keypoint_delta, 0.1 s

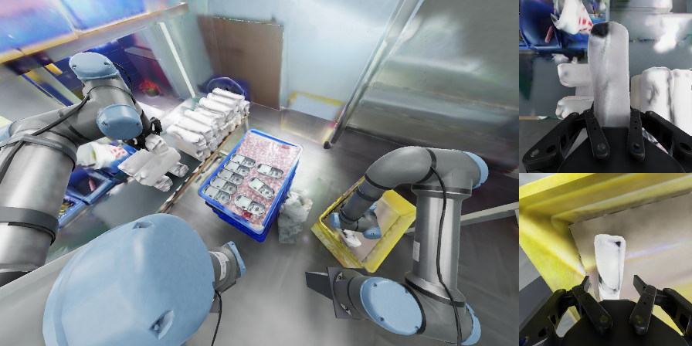R 565 1051 215, 8 98 -16, 91 0 42, 87. L -459 435 423, -25 96 14, 46 -1 89, 56. Camera 1364, -3 85 53, 100 3 0

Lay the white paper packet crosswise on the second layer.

R498547503504499501496500497 L500514500485500470516499530
